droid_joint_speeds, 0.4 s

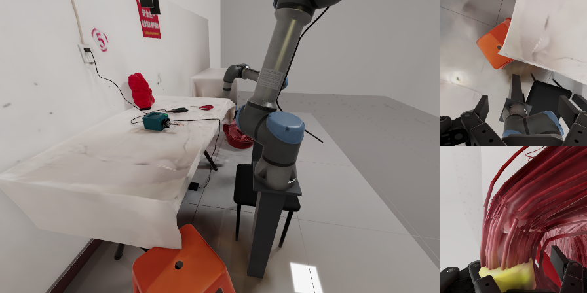R joints -133 -174 -81 -31 32 -152, 183 -1071 395, -68 -53 -51, 50 17 -85, 72. L joints -51 -73 -79 -117 90 20, 334 512 1215, 0 0 -100, 31 -95 0, 86. Camera 121 932 1159, 14 -84 -52, -99 -16 0

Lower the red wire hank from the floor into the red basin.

[-0.09, -0.11, 0.07, 0.46, 0.06, -0.43, 0.17, 0.00, 0.00, 0.00, 0.00, 0.00, 0.00, 0.01]
